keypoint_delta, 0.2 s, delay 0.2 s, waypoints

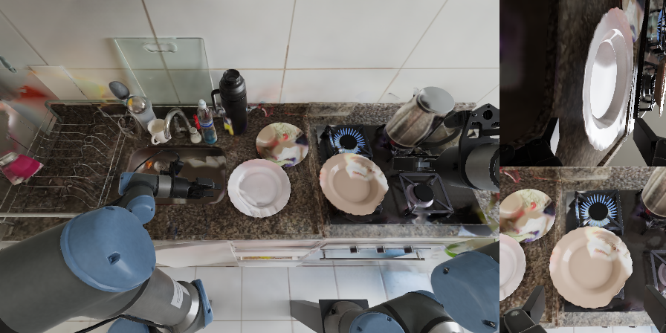R 376 491 258, -1 87 50, 100 1 -1, 88. L -130 849 330, 86 50 12, 50 -87 7, 68. Camera 915, 0 89 45, 100 0 0

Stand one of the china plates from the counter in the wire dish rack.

L513521506479536497521463503
